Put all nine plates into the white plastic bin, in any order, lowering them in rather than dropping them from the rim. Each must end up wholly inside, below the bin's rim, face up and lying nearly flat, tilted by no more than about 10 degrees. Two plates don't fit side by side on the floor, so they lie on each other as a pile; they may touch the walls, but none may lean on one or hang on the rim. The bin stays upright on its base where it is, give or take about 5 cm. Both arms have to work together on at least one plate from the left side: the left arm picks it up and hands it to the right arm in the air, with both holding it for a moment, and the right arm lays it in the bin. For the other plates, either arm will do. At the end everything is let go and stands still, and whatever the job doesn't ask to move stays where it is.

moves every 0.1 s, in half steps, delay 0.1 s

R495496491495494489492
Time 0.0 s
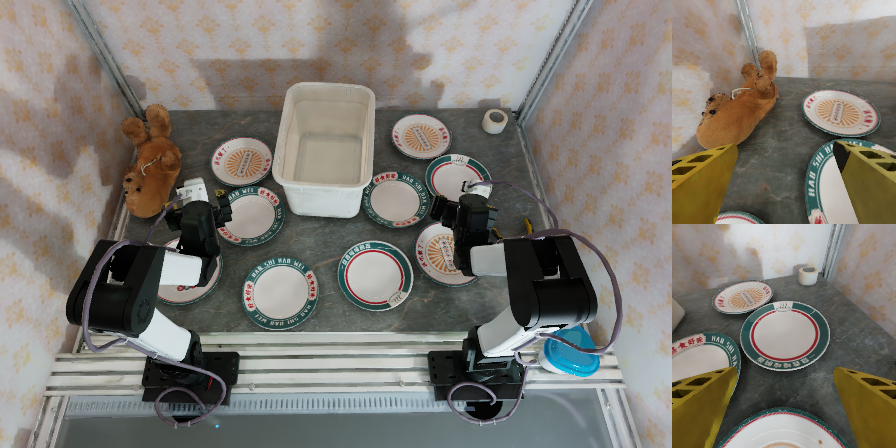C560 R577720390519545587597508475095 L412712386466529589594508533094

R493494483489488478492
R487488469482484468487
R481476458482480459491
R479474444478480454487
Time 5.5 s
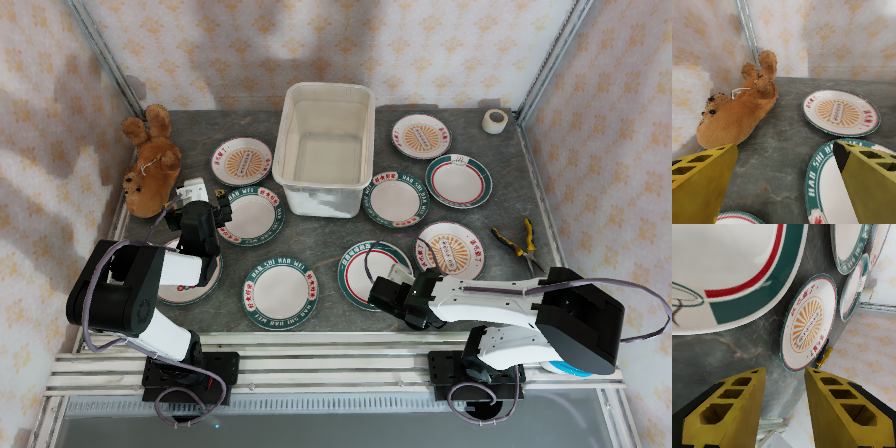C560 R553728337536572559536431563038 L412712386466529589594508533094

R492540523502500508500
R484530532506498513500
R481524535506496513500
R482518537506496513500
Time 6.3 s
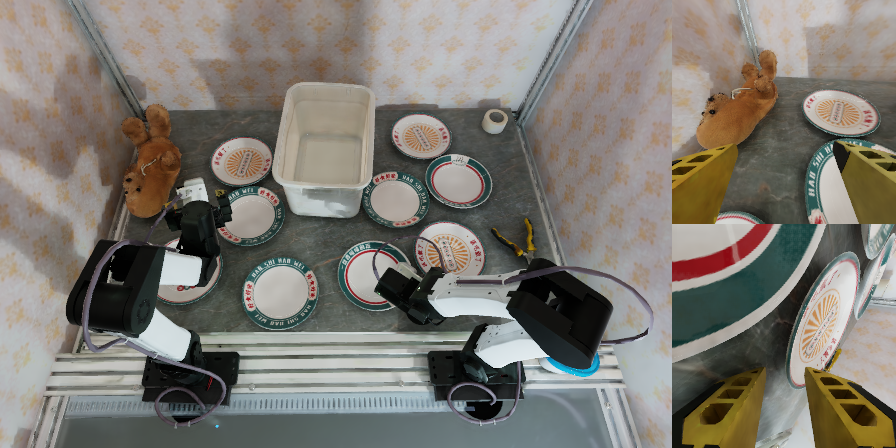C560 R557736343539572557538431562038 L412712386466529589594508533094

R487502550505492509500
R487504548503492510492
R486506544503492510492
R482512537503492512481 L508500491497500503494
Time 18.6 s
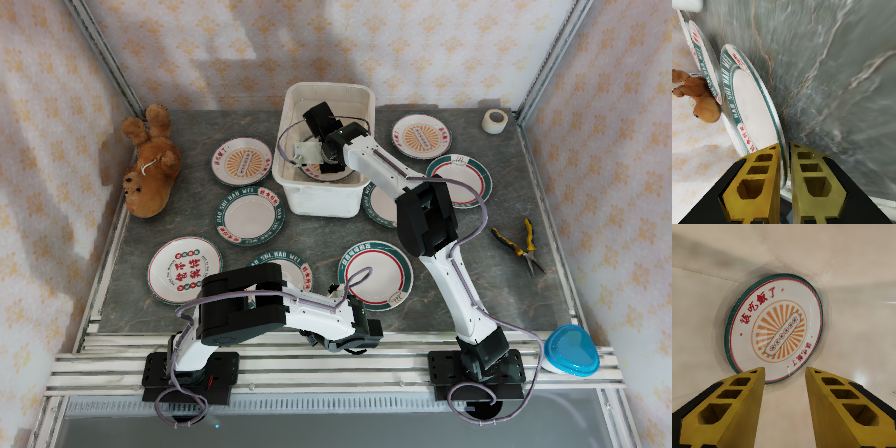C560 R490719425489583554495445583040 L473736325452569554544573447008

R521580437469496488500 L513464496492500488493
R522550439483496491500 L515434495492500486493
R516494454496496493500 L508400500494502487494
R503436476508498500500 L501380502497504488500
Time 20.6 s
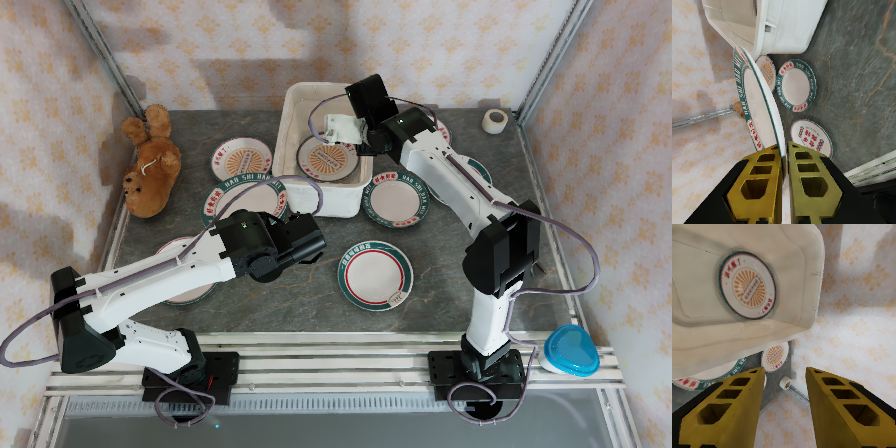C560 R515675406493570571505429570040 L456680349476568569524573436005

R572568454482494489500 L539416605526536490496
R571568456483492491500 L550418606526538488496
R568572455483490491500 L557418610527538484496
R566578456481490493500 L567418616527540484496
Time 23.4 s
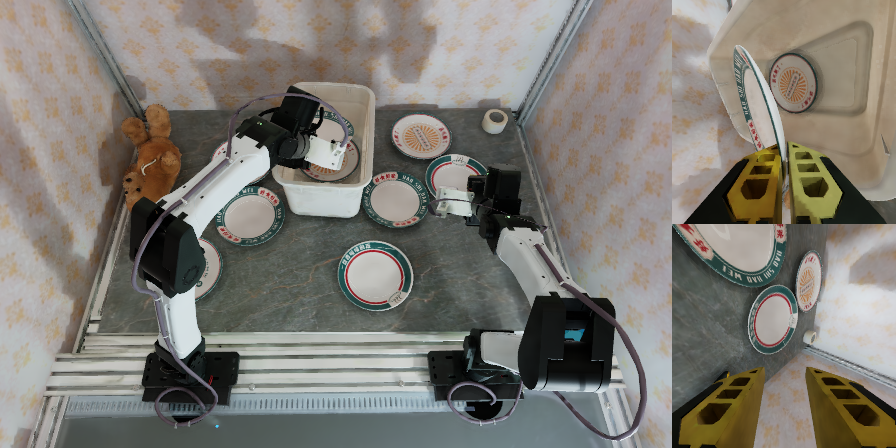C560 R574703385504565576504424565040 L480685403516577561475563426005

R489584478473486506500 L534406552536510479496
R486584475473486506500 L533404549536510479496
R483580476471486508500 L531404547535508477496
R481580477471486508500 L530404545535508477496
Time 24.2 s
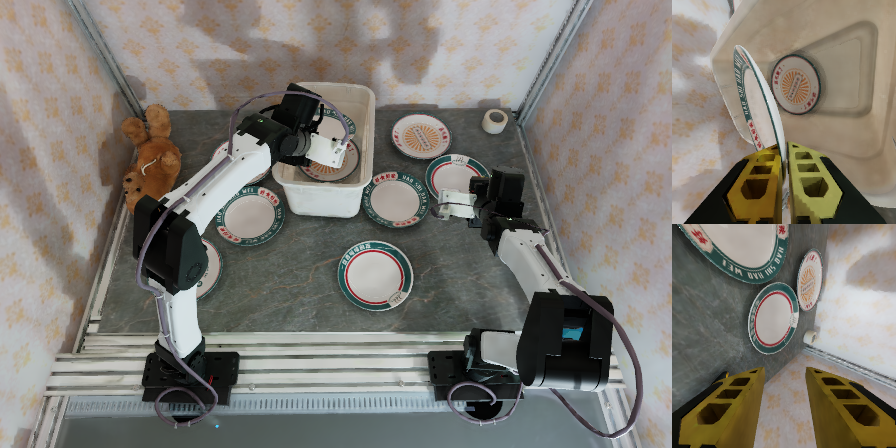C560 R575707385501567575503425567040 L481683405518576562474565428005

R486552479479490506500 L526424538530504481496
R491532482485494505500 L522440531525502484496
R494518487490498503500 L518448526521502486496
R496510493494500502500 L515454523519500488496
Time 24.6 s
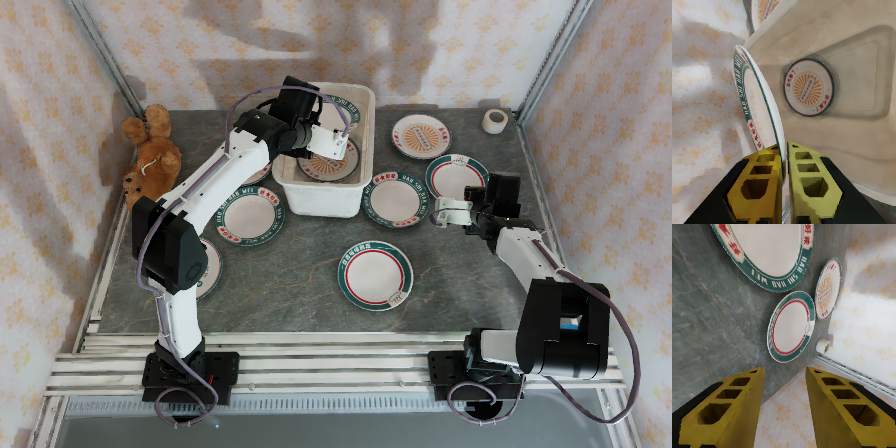C560 R573713382497572569501431572040 L483678407522572566475570433005

R499504496 L511462517516500489496
L508470512512500492496
L504476507509500495496
L501484504505500496496
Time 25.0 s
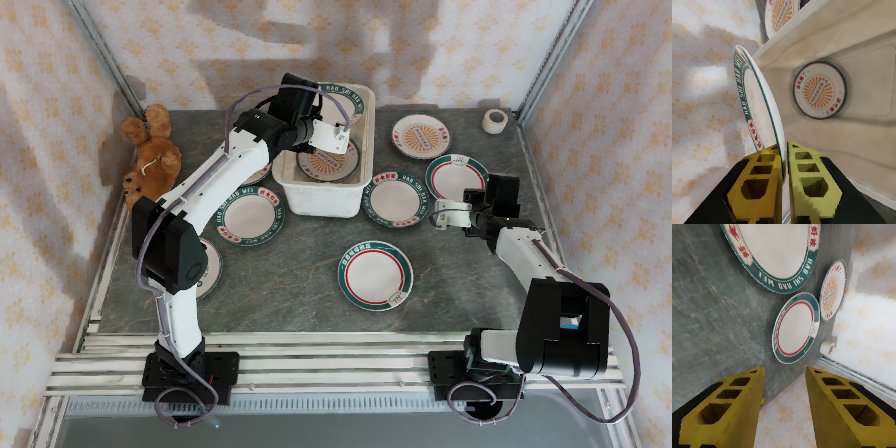C560 R573714382496573568502432573040 L485676410525567570478574437005

L500488500
L498492499
L497492497
L497494497
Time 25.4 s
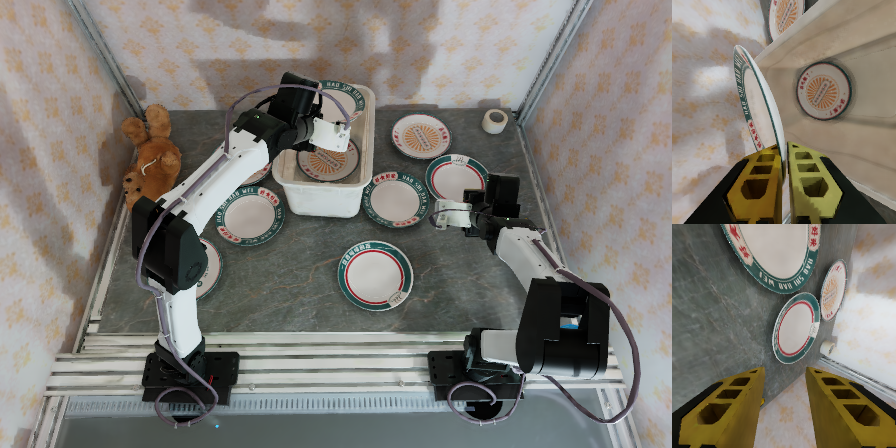C560 R573714382496573568502432573040 L485675410525566571478575437005

L499492496
L499494496
L499494496
L499498498
hold
L499504498
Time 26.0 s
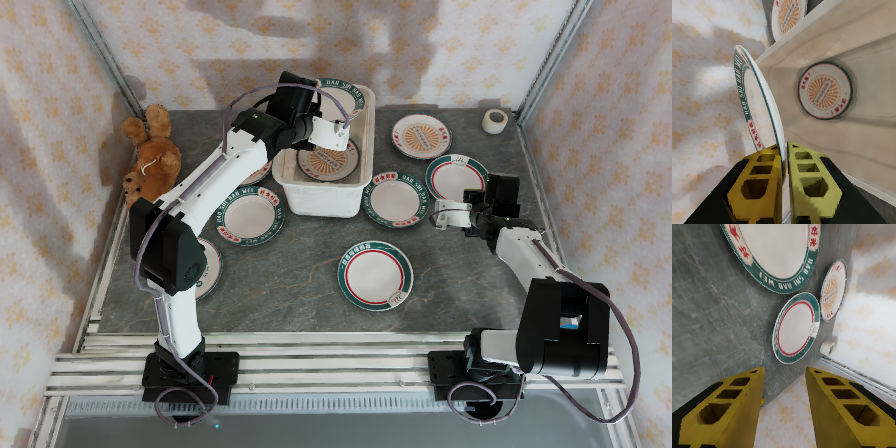C560 R573714382496573568502432573040 L485674410526565571479576438005

L499504498
R511518509 L502532506495500504496
R520540517 L501558512489500505496
R524556524 L503586518483498507496
R524558526 L503614524479498508496
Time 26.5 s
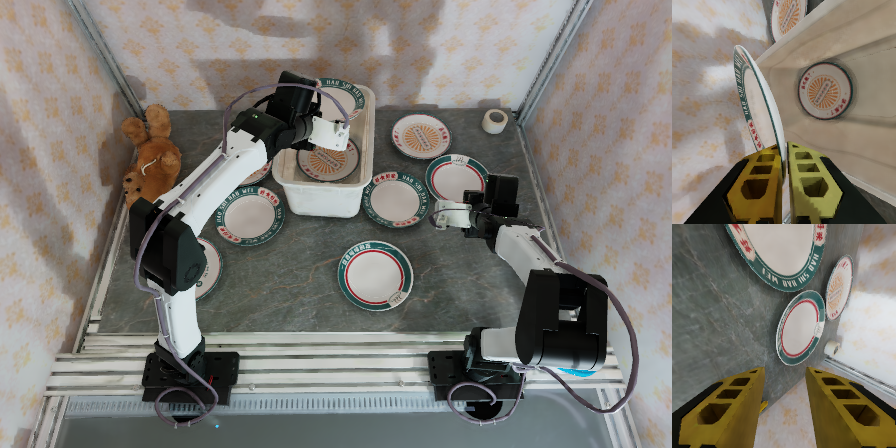C560 R575720382498576565504435576040 L484674410526566571479576438005

R519548530508494498500 L505642530474498512496
R511526530512492497500 L507636525476500509496
R504512528514492498500 L507640523474500510496
R499508523514492498500 L506638521476500509496
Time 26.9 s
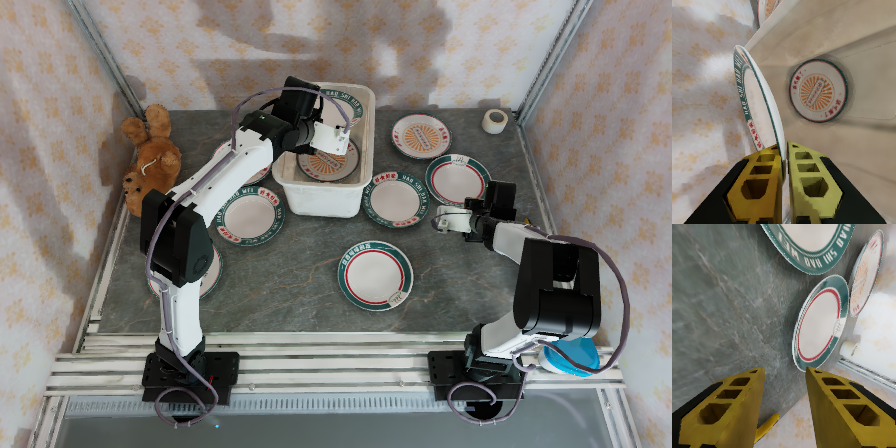C560 R578728385499577564505436577040 L484685413524571566477570433005

R497512520510492499500 L505646524476498509496
R498512515508492498500 L503632518478498509496
R498512515508492498500 L502636514478498509496
R496512516508492498500 L500634515478498509496
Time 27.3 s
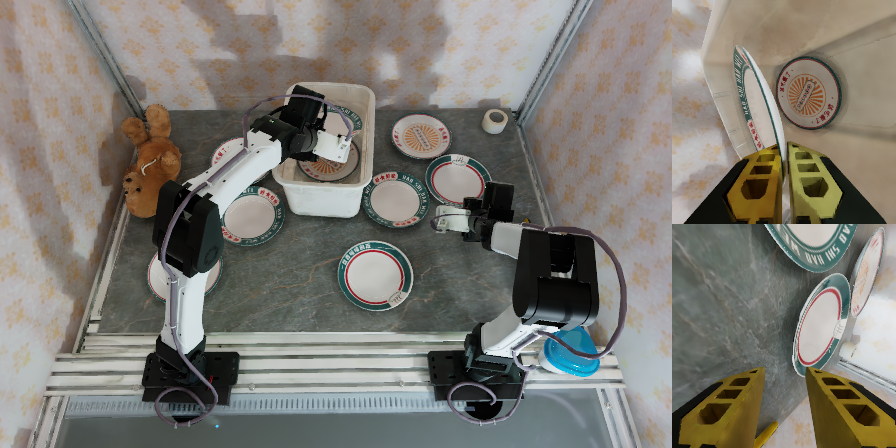C560 R578730387498576565505435576040 L485697416522576561476565428005

R496516516508492498500 L502642514478498509496
R495516520506492498500 L498642509479498508514
R495514524506492498500 L499632502483498507500
R494508531508492498500 L496610495481498506510
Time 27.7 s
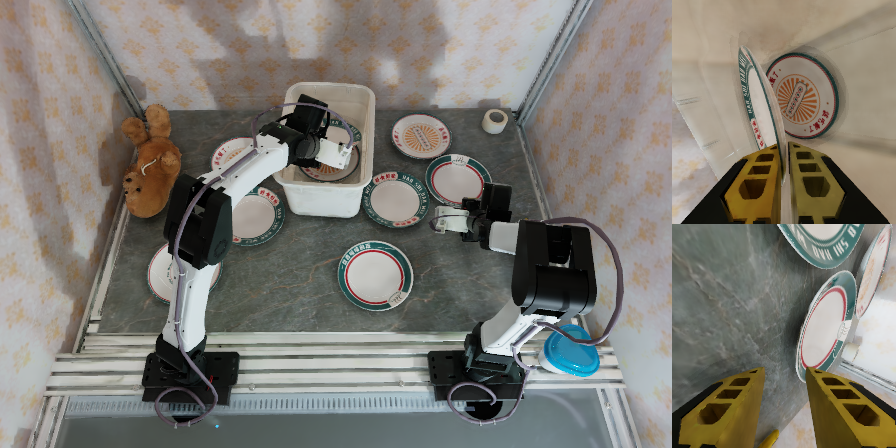C560 R578735388498576564505436576040 L486705421522576562476565428017

R493498540510492497500 L490624480468500512500
R494488550512494499500 L484652467454500520505
R495488541510494497500 L483654463452500520505
R494490529508494498500 L479652456452500520500
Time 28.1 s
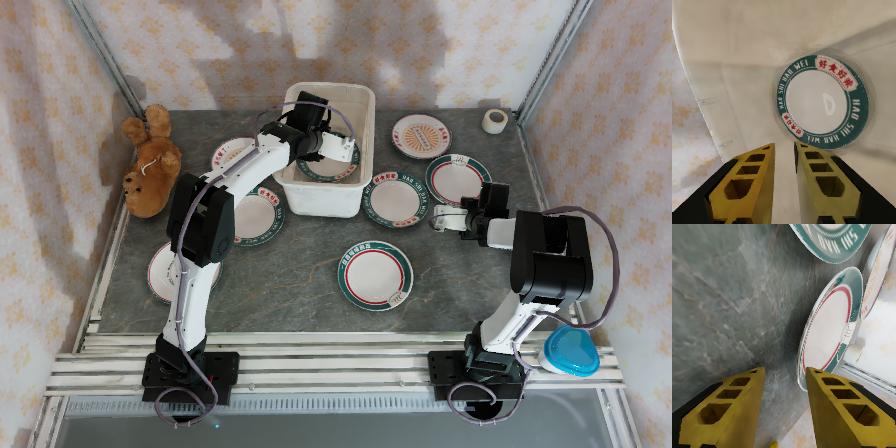C560 R578736391498576566504435575040 L488704425524573564478568430021

R493490519506494498500 L474644447454500520500
R495488518506494498500 L475636449456498519500
R495490518506494498500 L475632451458498519500
R494490529506494498500 L475650451450498523500
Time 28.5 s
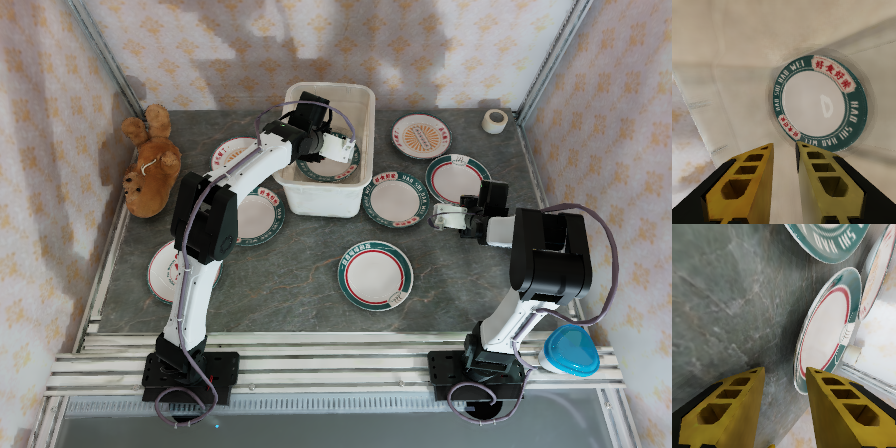C560 R578736392498575566504434575040 L488707424524575561477566428021

R493490527506494498500 L476642453452498520500
R493492533506496498500 L476636453454498520500
R494494535504496499500 L475620451457498517500
R497496540504496499490 L478590452465498515519
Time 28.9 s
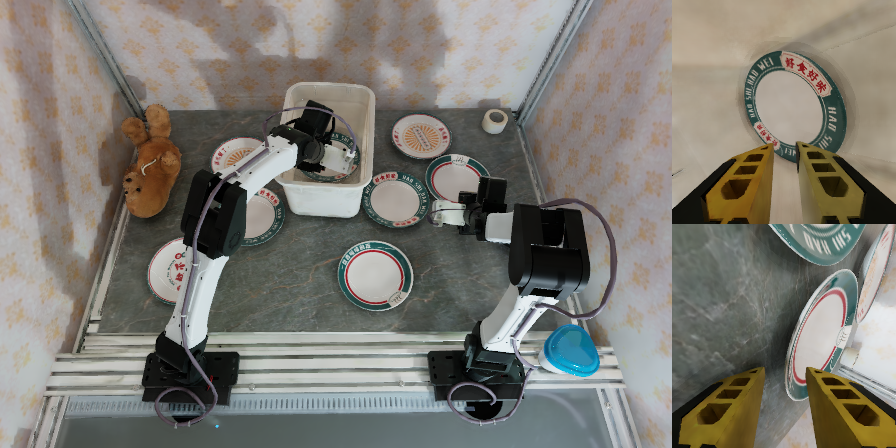C560 R578736396498575566503434575040 L487719422519583552473555421021

R498500536504498499490 L476576447469498513519
R499506525502498499479 L476538447482498509510
R497508520502498499485 L477508450495498506500
R499504517504498499477 L484472459501498502500
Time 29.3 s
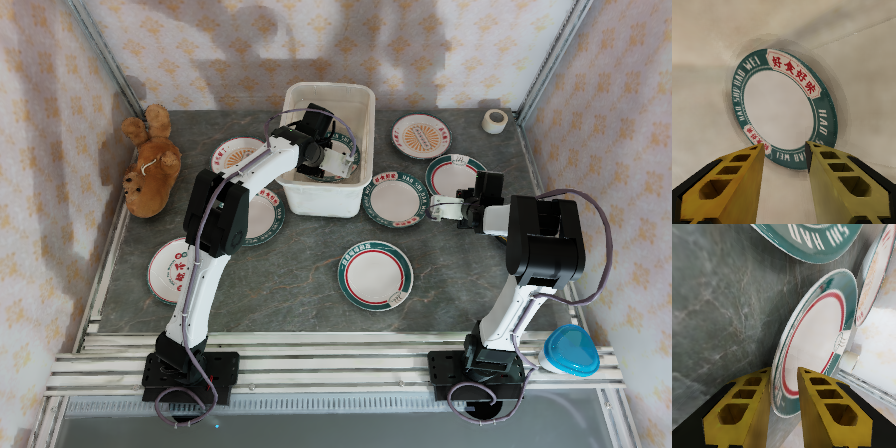C560 R577738399497576565503435576016 L486724419518586547473551418040

R500500515506498498484 L496424480510498497500
R498506509504498499489 L505402496513498496500
R498516492494498500492 L504406486508498500500
R496526478486498502494 L506412477503498503500
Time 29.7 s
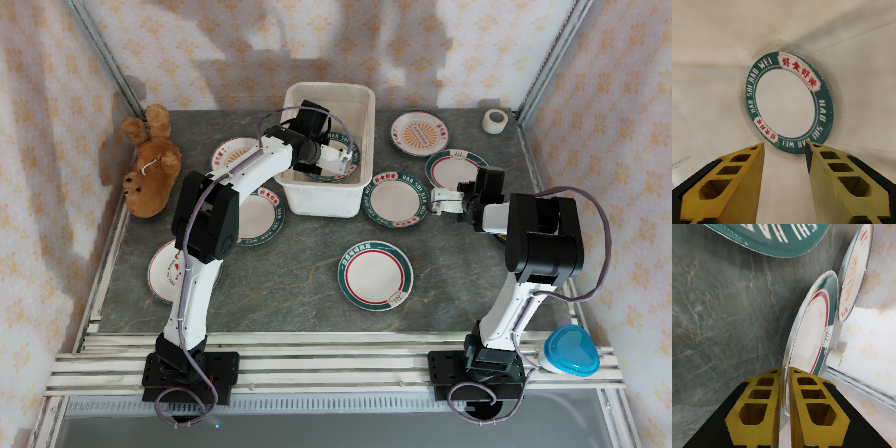C560 R578733405498568573502427568006 L486710420522580556476560424040

R495526474484498501495 L503420462497498505500
R495526474484498501495 L500452456492500509500
R494494473484498501495 L497446434490500509500
R494464473484498501495 L498436415490500509500
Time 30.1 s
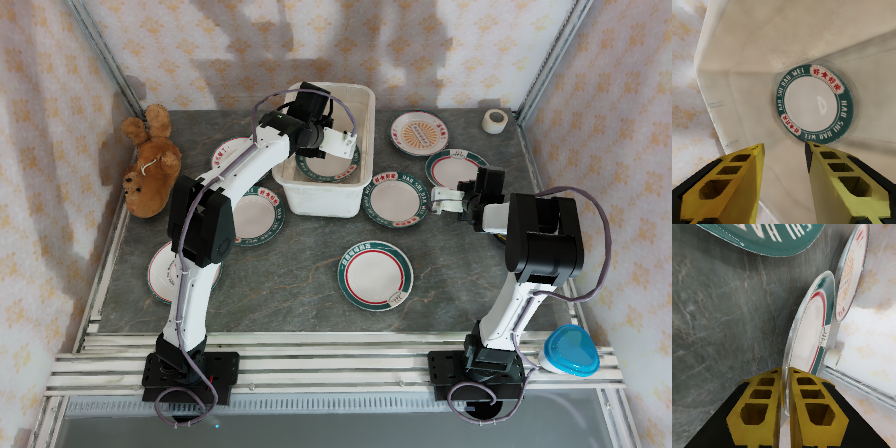C560 R578733405498568573502427568006 L489697420526576560476565427040

R494418460488500503495 L500428385492502509500
R496384445497502503495 L504422365496502507500
R490372453 L497450361495502510500
R486362475517502501495 L489490370489500514500
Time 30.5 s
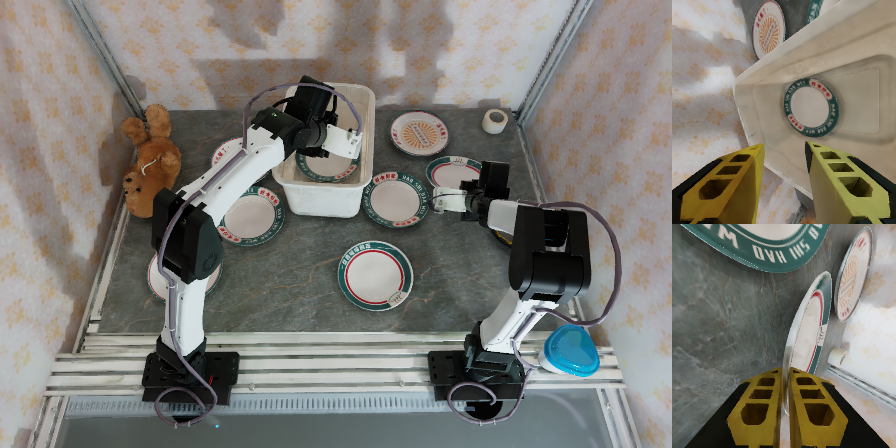C560 R577724397497575566503434575005 L493678404531571563476570433040

R483368491520504503495 L483522384486500515500
R486394502519504501495 L478544417484496517500
R482388509521504500495 L477542415486496517500
R479376514525506499495 L479536408490498515500
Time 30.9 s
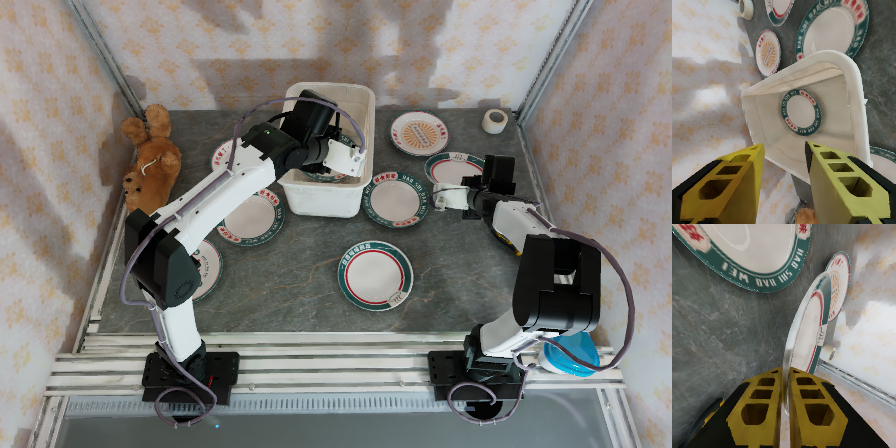C560 R573715393495576565503435576005 L494676392533572561474569433040

R472360517529506498495 L481530393491500513500
R481366520531506499495 L483522415493500510500
R477368521531506499496 L483522420495498510500
R470372519529506500496 L482534418495498512500
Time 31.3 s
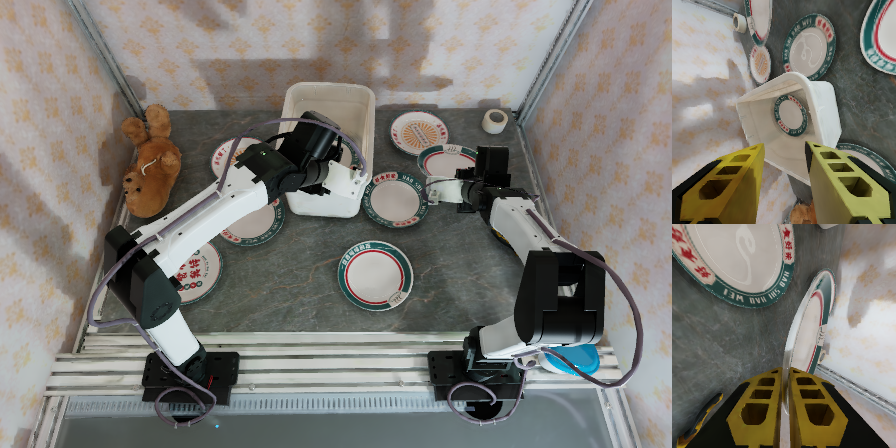C560 R567706393494574567502433574005 L495674379535572560471569434040

R459368518527506500495 L483546401493500512500
R468376518527506500495 L486536423495498512500
R468372520530506502496 L485534427498498509500
R466372520530508502496 L482540426498496509500
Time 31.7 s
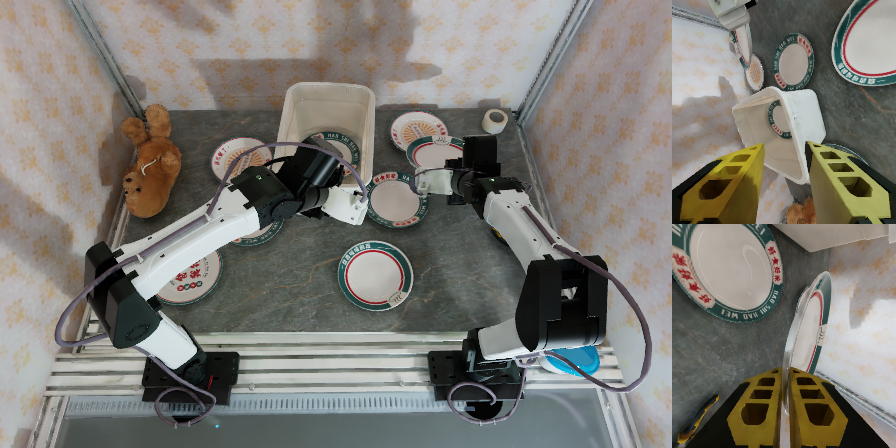C560 R559698394492573568500432573005 L496676367537572559469569435040

R456368521530508502495 L482554409497498511500
R464380521530506502496 L485542429497498511500
R463386523528508502496 L483544436498496509500
R461394524526508503496 L481552435499496511500
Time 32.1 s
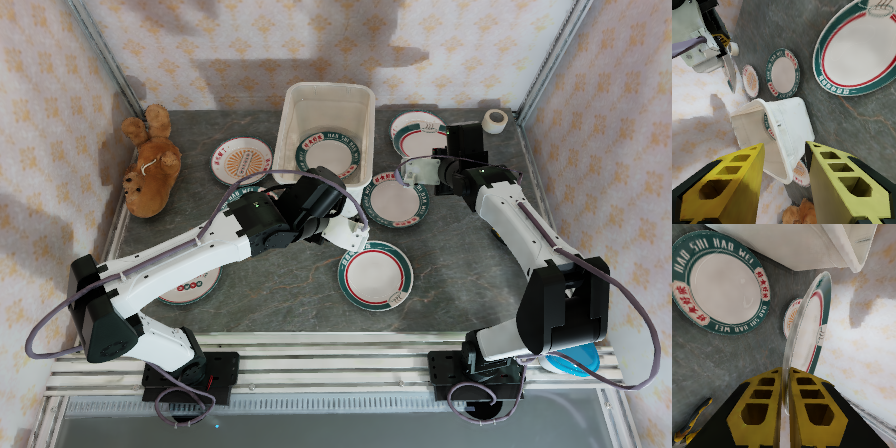C560 R550689395491571570498430571005 L497679354539572557466569436040

R452392527523510501496 L478566419500498513500
R458406527524508503495 L483554434499498511500
R458418529522508504496 L481554443501496510500
R458424527520508503496 L482560445500494508500
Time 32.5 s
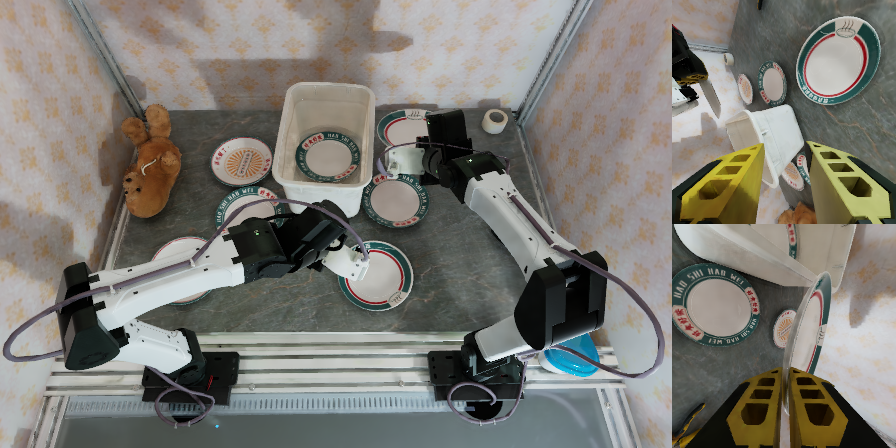C560 R540682396489569572496428569005 L497684343541572556464569437040

R447420532520508503496 L480574433501496510500
R457420529522508504496 L482562445501496510500
R455422530522506504496 L481564451503494510500
R455426530520508505496 L483568455505494509500
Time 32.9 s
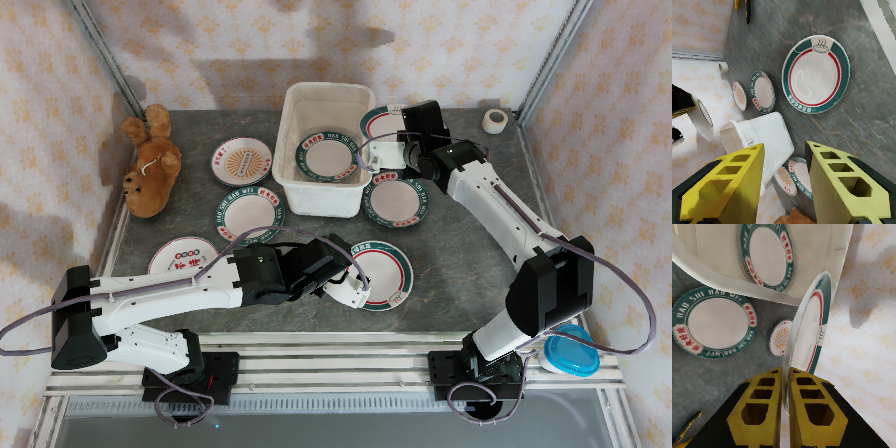C560 R530679398488569571493428569005 L499691333543573554462569438040

R442428536520508505496 L481582443503496510500
R455432530520508505496 L479570458503496510500
R450436529518506505495 L482570466505494509500
R451440531518508505496 L485578469507492508500
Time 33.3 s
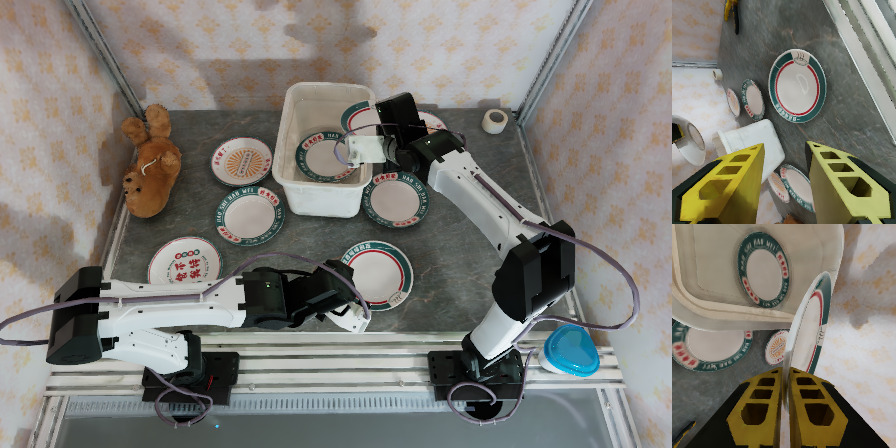C560 R519678400486570570491429569005 L500699325544573553460569439040

R440440536518506505496 L486594460505496511500
R431446535518504505496 L487606469504496513500
R436452531516504506496 L487602483506494513500
R448452530516506506495 L486590494505492511500
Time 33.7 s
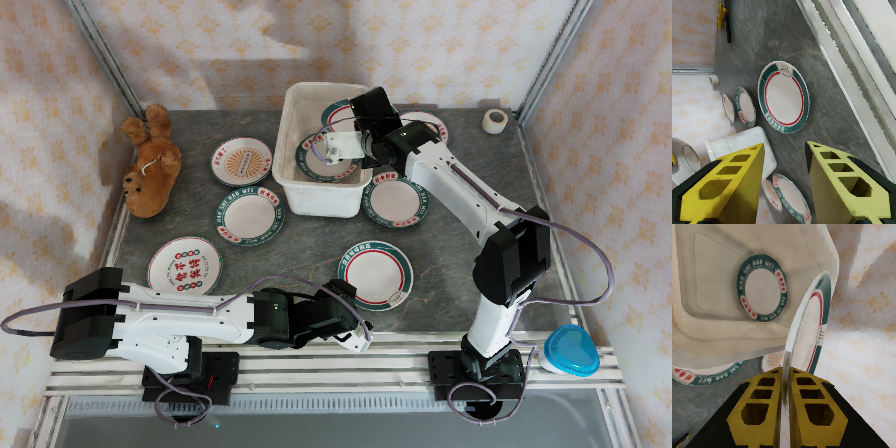C560 R507678404484571569488429570005 L501710318545573552459568440040

R469450528516508506496 L484574496507494510500
R479450527516510506496 L485564505507494510500
R483448526516510506496 L482558509506494513500
R485448525519510507496 L479558514506494513500
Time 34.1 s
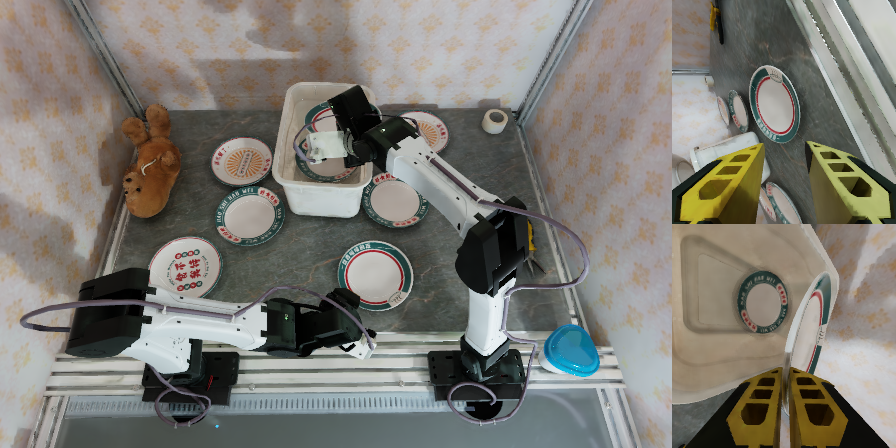C560 R500680405484572567486431571005 L504716318547571552461570440040

R486450523519508507496 L473558514506494515500
R488450522519508507496 L469558515505496517500
R488448524519510507496 L467556516506496519500
R488446524519510507496 L469556515506496519500
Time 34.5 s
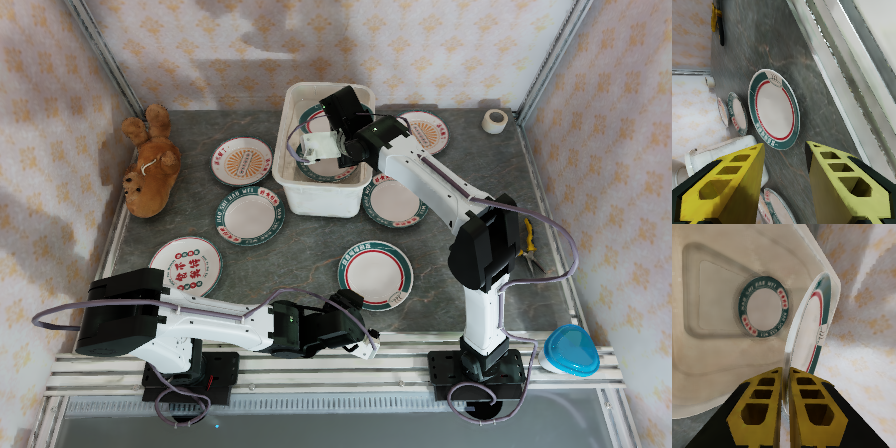C560 R497681406484573567485431571005 L506718319548570553463571439040

R488446524519508507496 L468558512506498521500
R494446523519508507496 L465556510504498522500
R500444521519510507496 L461550509504498522500
R504444520519510507496 L460546507504498522500
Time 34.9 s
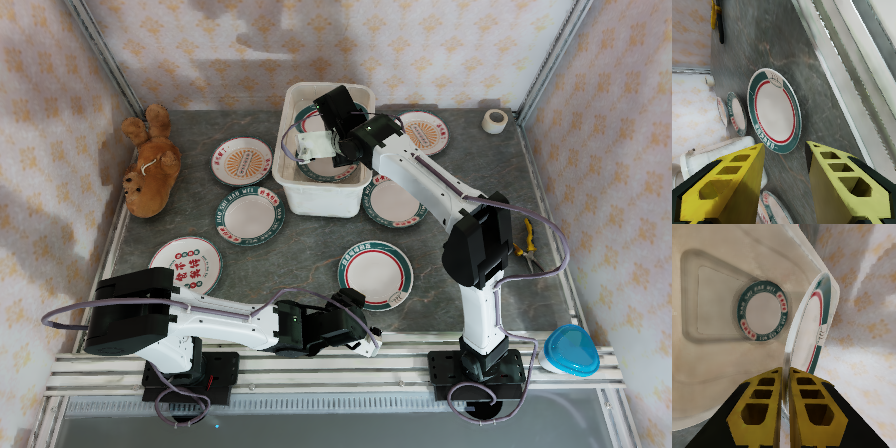C560 R495682406484573567485431571005 L507720320548570553464571439040

R504442520519510507496 L459546504505500524500
R504444520519510507496 L459548504505500524500
R504444520519510509496 L459548502505500524500
R503450518517508508496 L463540502504498522500
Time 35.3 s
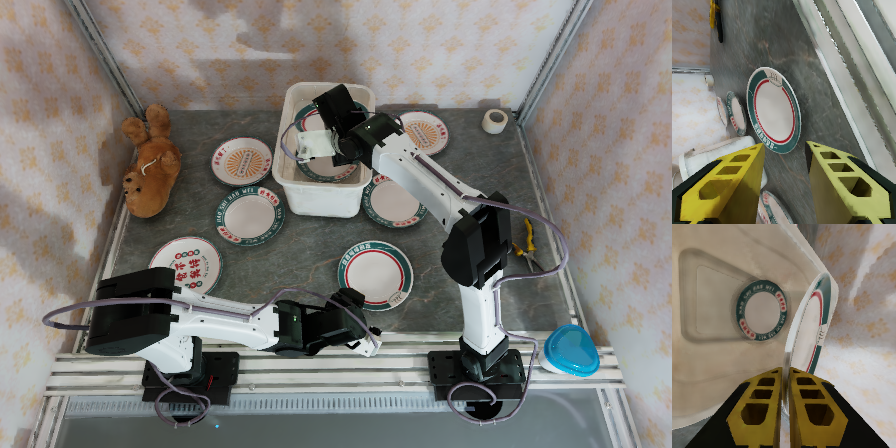C560 R495680407484572568486430570005 L505723320546571553461570440040

R502460514514506506496 L474522503504498513500
R500464513512504507496 L482508503503498510500
R497470509510502507496 L486506502502498508500
R495478506508500506496 L490504501
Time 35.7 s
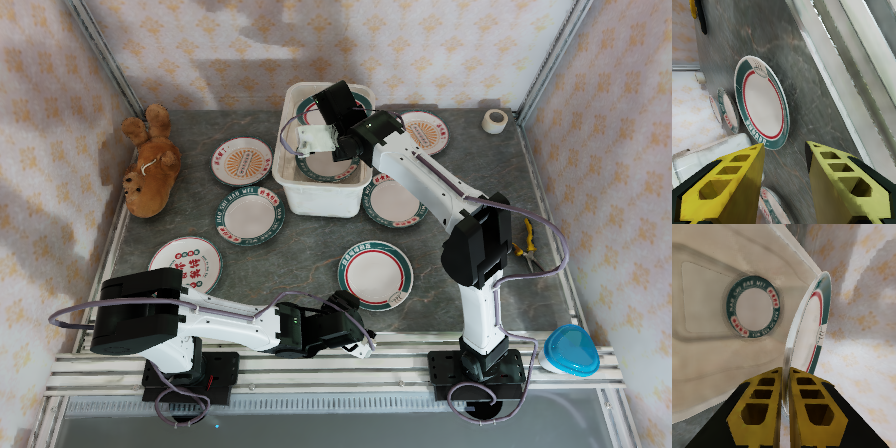C560 R496677409486569571488427568005 L502725321542572555459569441040

R496484501506500505496 L496502499
R499486498
R501490498
R501492496
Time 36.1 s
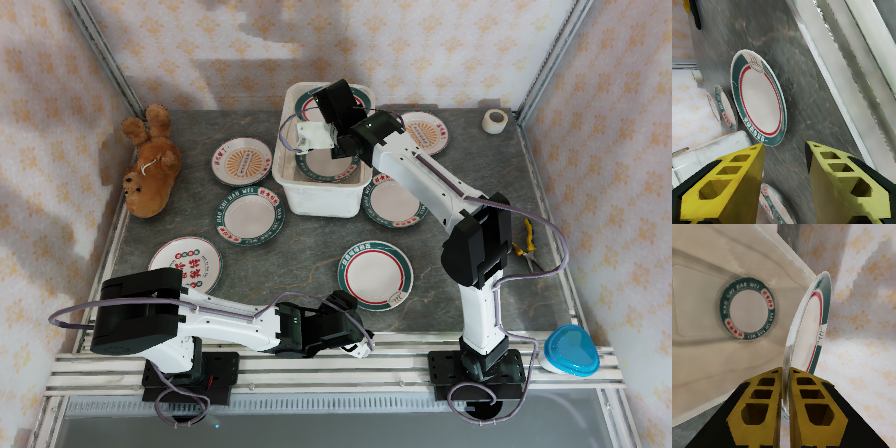C560 R495676409485567573490426566005 L501726321540573555457568441040

R503494495
R503494495
R503494495
R503494495
R503496495
hold
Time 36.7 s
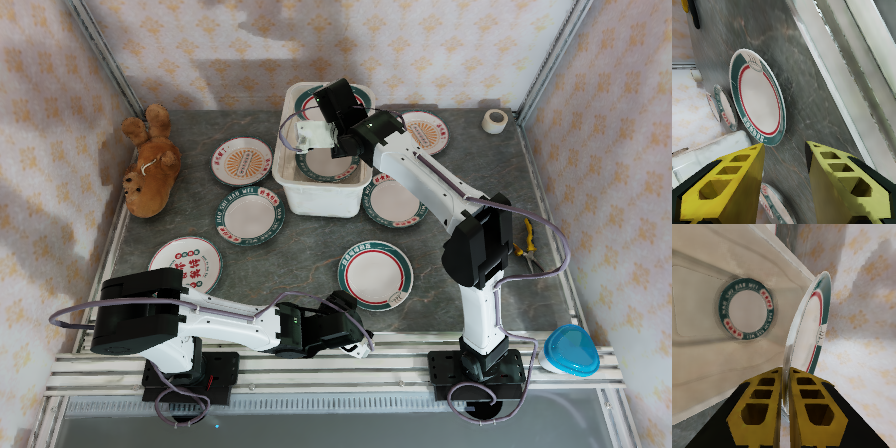C560 R495674409484566574490425565005 L501726321540573555457568441040

R499506498
R500510500 L502498501
R500512500
R500512500
R500512500 L504498499
R500512500 L504498499
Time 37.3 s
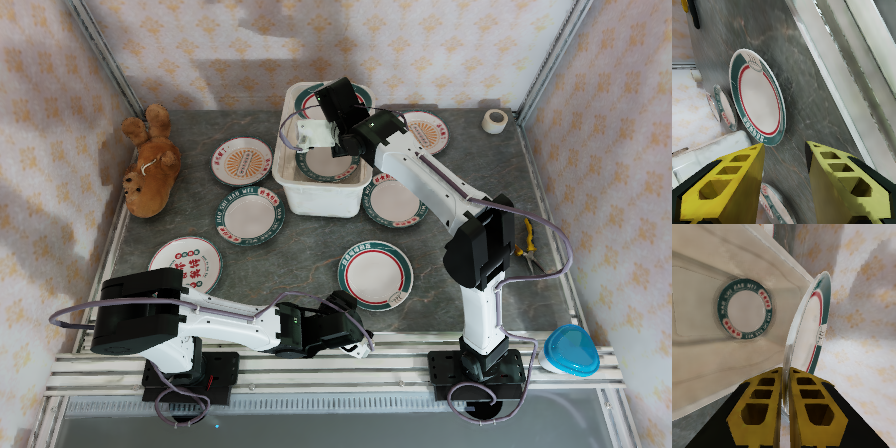C560 R496674409484566574490425565005 L501726321540573555457568441040

R500510500 L504498499
R498506501
R498504501
hold
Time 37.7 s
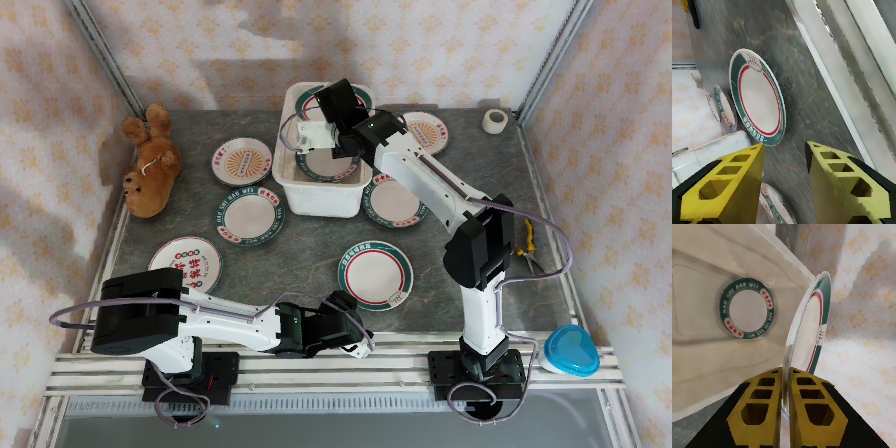C560 R496674409485566573490425566005 L501726321540573555457568441040

hold
R494526508493498498496 L507514504
R491550517489498497496 L511530509
R486578525484496496496 L516534512
R482604530480496495496 L514528513
R477620536478496496496 L515522514
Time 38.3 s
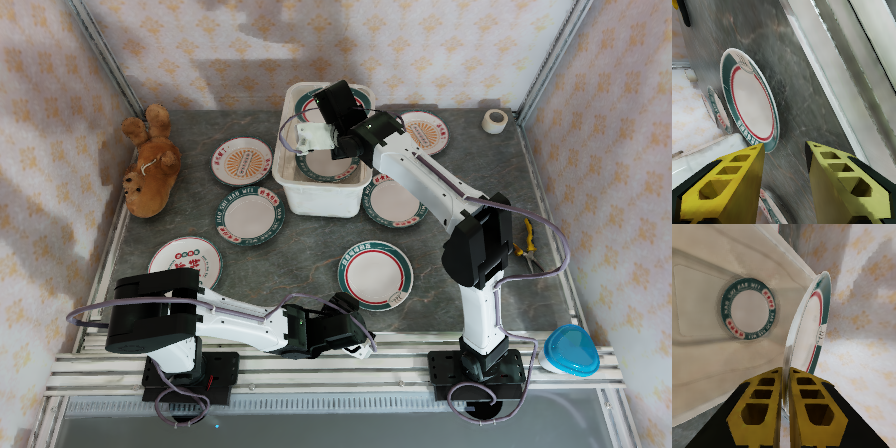C560 R494680410485569571488427568005 L503731322538574556457568440040

R484600532480496497496 L513514509500504494500
R488594531483498499496 L510514507
R490590530484498501496 L510514507
R487598533484498503496 L509520508
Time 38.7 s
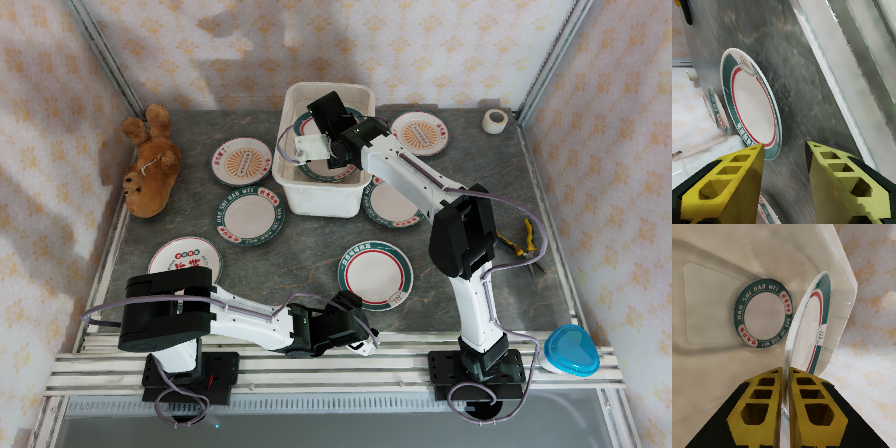C560 R493693412486575565486433573005 L505732324540572556459569440040

R490588528486498502496 L504518507
R491596526484498501496 L509514508
R494602521484498501496 L513508509
R494606521484498501496 L514510511
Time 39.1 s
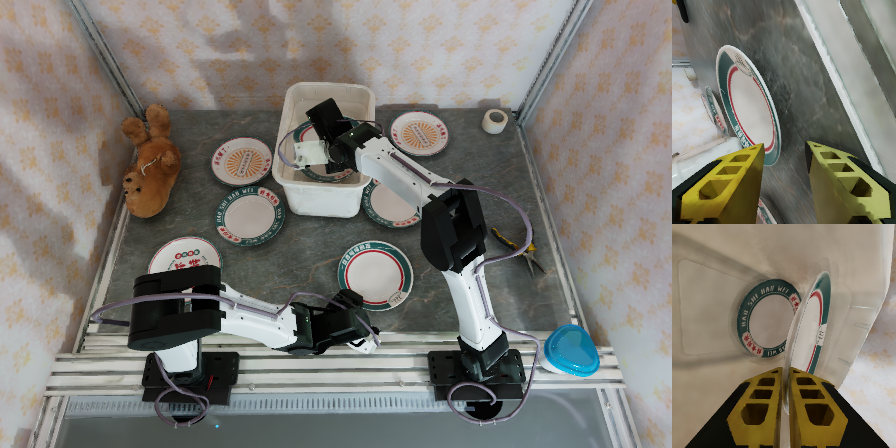C560 R491703415486577562485437576005 L505735325539573556459569440040

R496606516485500500514 L521504515
R500604508487500500500 L529498521
R504594501482500497509 L535498525
R508596493473498493500 L535500525499506498500
